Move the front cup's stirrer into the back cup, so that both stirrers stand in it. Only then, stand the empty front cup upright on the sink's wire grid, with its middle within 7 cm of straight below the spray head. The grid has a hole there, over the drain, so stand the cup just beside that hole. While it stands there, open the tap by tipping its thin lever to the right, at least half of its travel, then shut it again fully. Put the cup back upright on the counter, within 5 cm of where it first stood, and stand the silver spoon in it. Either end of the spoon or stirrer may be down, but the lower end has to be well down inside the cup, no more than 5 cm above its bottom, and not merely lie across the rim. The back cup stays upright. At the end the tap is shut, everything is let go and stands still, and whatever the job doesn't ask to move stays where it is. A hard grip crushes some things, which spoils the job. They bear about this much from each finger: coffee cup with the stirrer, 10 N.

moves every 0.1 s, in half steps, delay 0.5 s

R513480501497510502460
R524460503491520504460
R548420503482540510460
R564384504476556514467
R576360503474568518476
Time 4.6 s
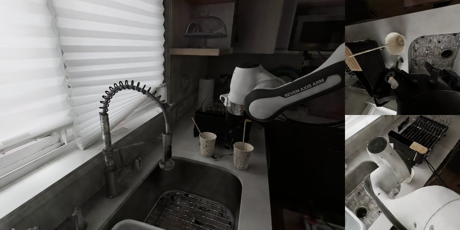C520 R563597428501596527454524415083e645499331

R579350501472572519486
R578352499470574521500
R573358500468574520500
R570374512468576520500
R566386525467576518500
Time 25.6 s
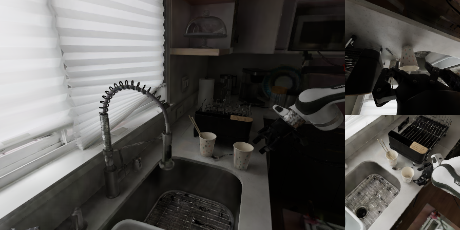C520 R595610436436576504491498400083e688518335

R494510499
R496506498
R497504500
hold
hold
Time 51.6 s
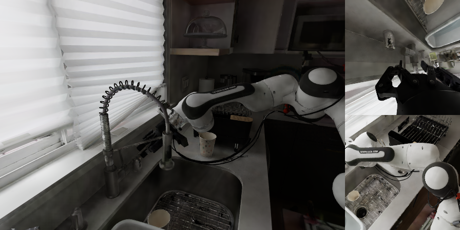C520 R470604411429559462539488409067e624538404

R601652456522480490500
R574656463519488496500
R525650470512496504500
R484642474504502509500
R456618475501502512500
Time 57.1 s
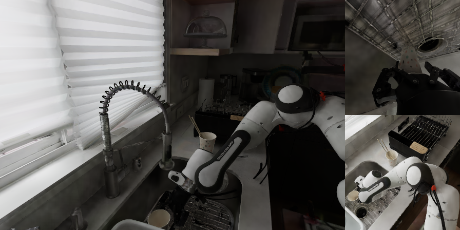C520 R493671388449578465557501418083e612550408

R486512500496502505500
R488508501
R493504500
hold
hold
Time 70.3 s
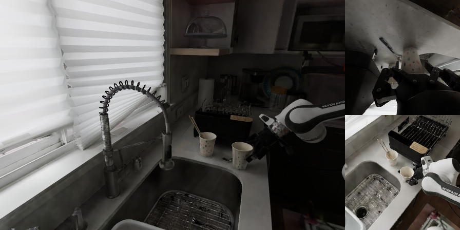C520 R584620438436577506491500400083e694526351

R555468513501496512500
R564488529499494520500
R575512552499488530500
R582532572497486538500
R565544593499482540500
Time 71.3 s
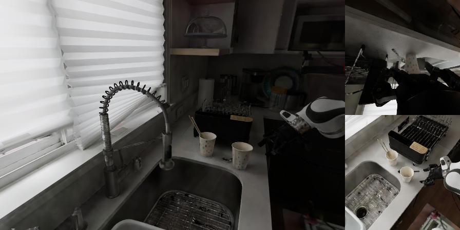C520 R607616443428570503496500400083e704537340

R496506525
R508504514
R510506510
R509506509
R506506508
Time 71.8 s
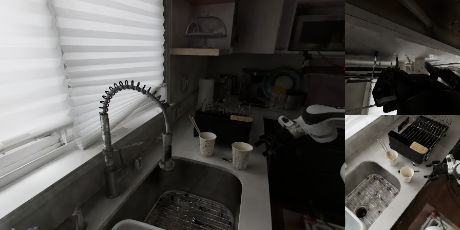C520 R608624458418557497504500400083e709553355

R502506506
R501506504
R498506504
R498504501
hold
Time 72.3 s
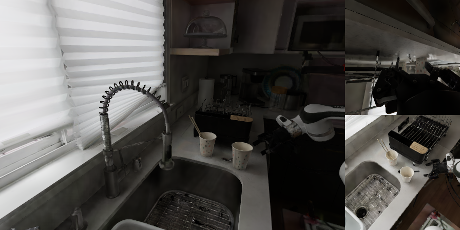C520 R608624460418557496505500400083e709554358

hold
hold
hold
R503502500500502500460
R502502499500502500460
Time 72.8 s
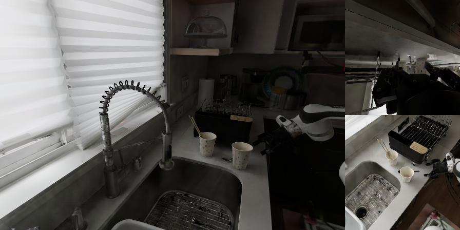C520 R608624460418557496505499400083e709555358

R502500499500502500460
R500500500500502500460
R500498500500502500466
R500498500500502500475
R500498500500502500485
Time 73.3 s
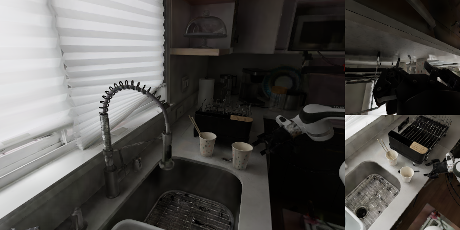C520 R608624460418557496505500400075e709555358

R500498500500502500494
hold
hold
hold
hold
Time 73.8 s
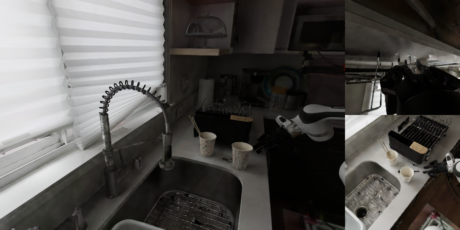C520 R608624460418557496505500400029e709555358

hold
hold
hold
R486506498
R471514496500502500500
R458524495
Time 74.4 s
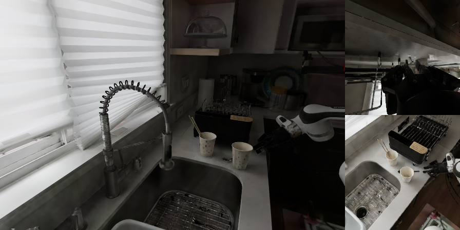C520 R608624460418557496504500400027e709555358

R448532495500504500500
R450534498
R457532501
R463528504
R469526505
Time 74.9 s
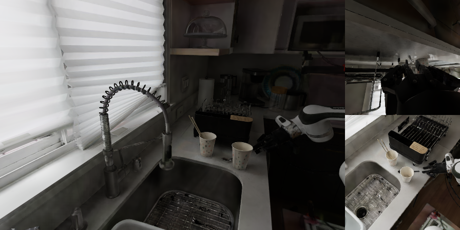C520 R606625460418557497503500400027e709555358

R475528506
R479530505
R486524505
R492518506
R495512506
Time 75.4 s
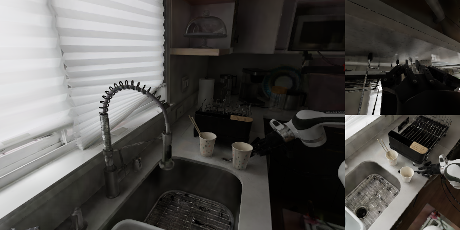C520 R598629459418557499502500400027e708555362

R496510505
R496510505
R496510505
R496510505
R496510505
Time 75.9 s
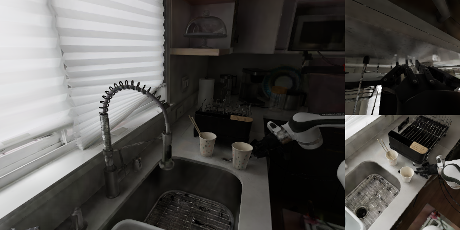C520 R596632458418557499502500400027e707556364

R496510505500500500473
R496510505500500500473
R499510506500500500476
R502510503499500498486
R504510502499500498489
R504510502499500498489
R504510502499500498489
R504510502
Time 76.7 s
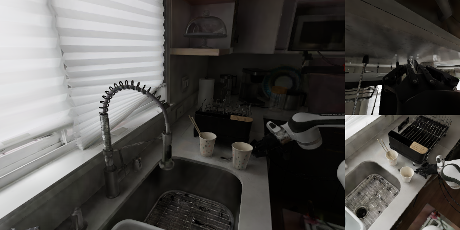C520 R595632459418557499501500400011e707556364

R504510502
R504510502
R504510502
R504510502
R504510502
R504510502
R504510502
R511496502
R518482502499502496490
R543472499500508486490
R567460497501512477490
R578440492502516467490
R576426483501516460490
R556402475501516446490
R537384472497514433490
R508376473495512426490
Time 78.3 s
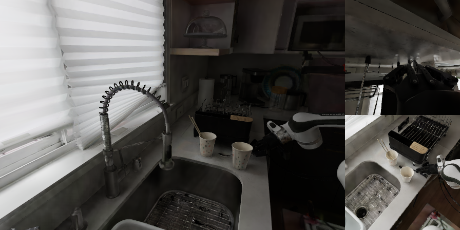C520 R597631460418558501499500400011e707555363

R488378476494510421490
R476386476493508420490
R472388478491508421490
R480388468493508420490
R485384457493508420490
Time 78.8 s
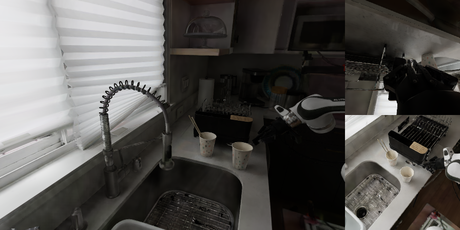C520 R606611462432572512488505401011e702538352

R495392430494508419490
R501398411494508419490
R509424401494508429490
R515444402494508439490
R518488424494508456490
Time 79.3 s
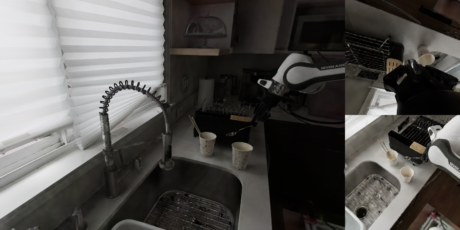C520 R598583457473595513488510401011e679512346

R519524447494506470490
R519532467493504480490
R516532474494504487490
R513522476493502490490
R508514477494502492490
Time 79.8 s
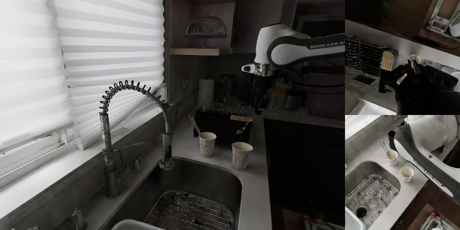C520 R596567442512598514491515402011e665504341

R507512478494502492490
R504512478494502492490
R503510481495502493490
R500508486
R499504491
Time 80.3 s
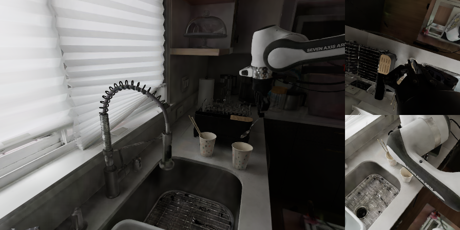C520 R598569440517598513490515402011e663503340

R498502494
R498500497
R496500498
R496498498
R497498500
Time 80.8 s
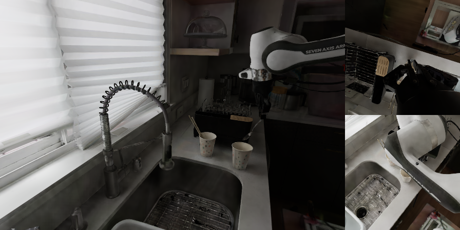C520 R599571438522597512490514401011e662503340

hold
hold
hold
hold
hold
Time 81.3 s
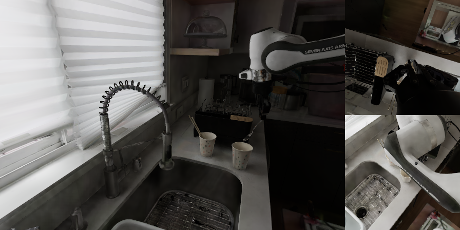C520 R599571437521597511489513401011e662503339

R498518501497498502490
R498538501494496502490
R498564501491494504490
R495588503486492505490
R493600505485490506490
R489604505486488505490
R481602504489488505490
R471600503493490505490
R468590503495492503490
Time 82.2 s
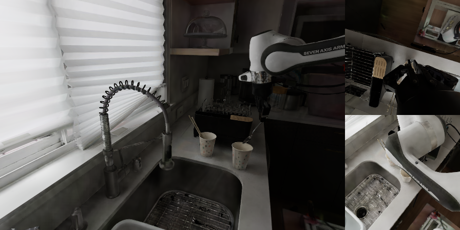C520 R599575437520598508489510401011e661503340

R468582503498492501490
R476558504498492501490
R483536504500494503490
R491520504500494503490
R492512503500494503490
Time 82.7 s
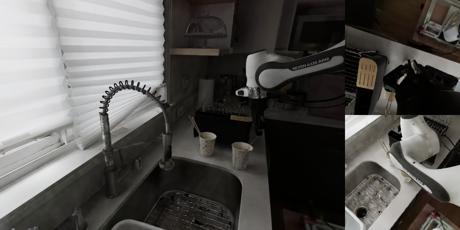C520 R597592437518598501491502400011e657502343

R494510502500494503490
R494510502501494504490
R496510501
R497508500
R498504497
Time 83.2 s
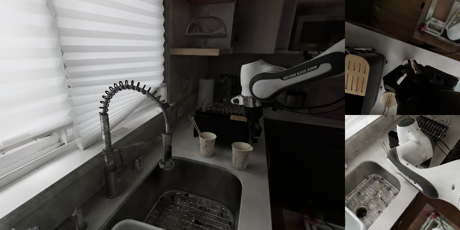C520 R595599437518598500492502400011e653501346

hold
hold
hold
hold
hold
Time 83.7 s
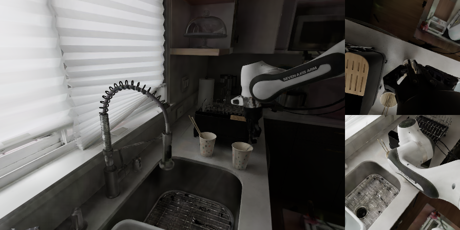C520 R594600438517599501494502400011e653501346

hold
hold
hold
hold
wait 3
R504500502500500497540
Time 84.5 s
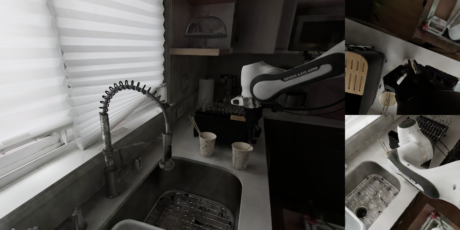C520 R593600437516599501495502400011e653501346

R504500502500500497540
R504500502500500497540
R503500500500500497540
R501500502499500498540
R500500500499500498540
R500500500499502498535
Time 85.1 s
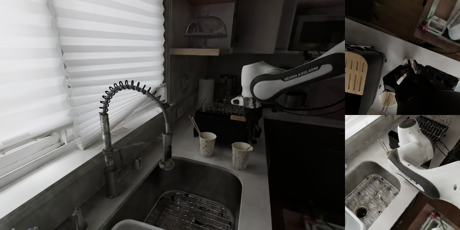C520 R593600437516599501495502400017e654501346

R500500500499502498526
R500500500499502498517
R500500500499502498508
hold
hold
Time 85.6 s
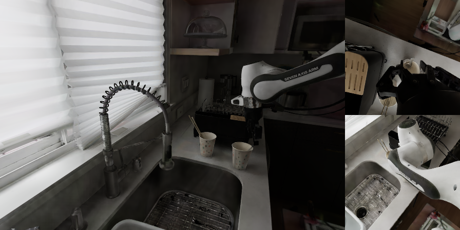C520 R594600437516599501495502400066e654501346

hold
hold
hold
hold
hold
R496484498
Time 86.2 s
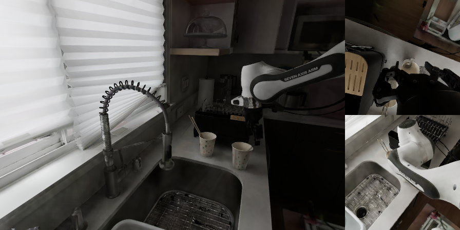C520 R594600437517599501495502400083e653501346

R495468496
R491436497
R487410495
R484392494
R484384491
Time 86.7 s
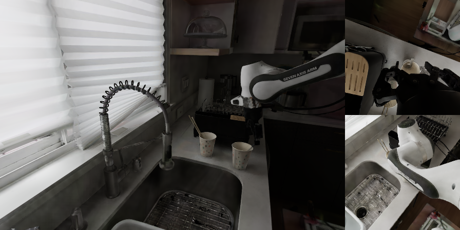C520 R594600438517598501494502400083e653501346

R487402492499498506500
R491420491499498506500
R494452492
R497476492
R499490491498496504500
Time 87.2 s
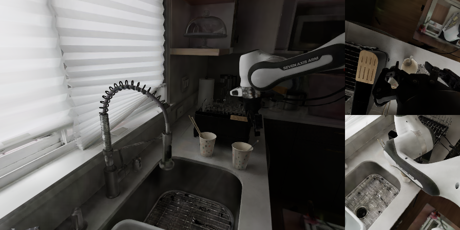C520 R592586438519598501493502400083e653501346

R499496491498496504500
R499496491498496504500
R500496493500496503500
R501496494
R502498496
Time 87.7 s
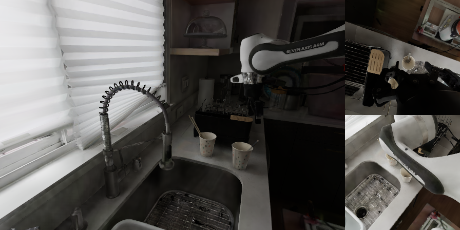C520 R591576438518598501492502400083e653501345

hold
R502504499
R502506499
R502506499
R501504502
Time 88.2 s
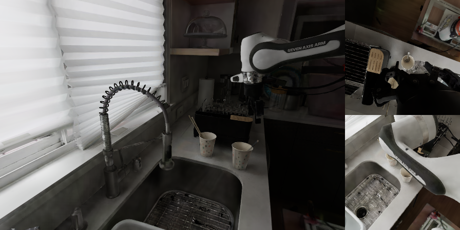C520 R591575438517598501494502400083e654501345

hold
hold
hold
hold
hold
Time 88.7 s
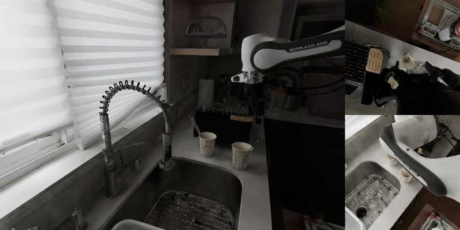C520 R591575437517599500494501400083e655501344

hold
hold
hold
hold
hold
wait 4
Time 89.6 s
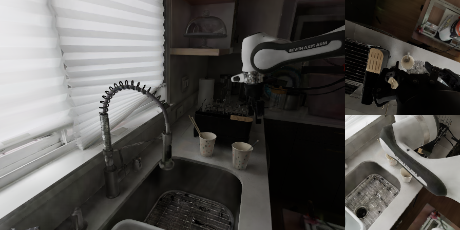C520 R591575437517599501494502400083e655501344

done
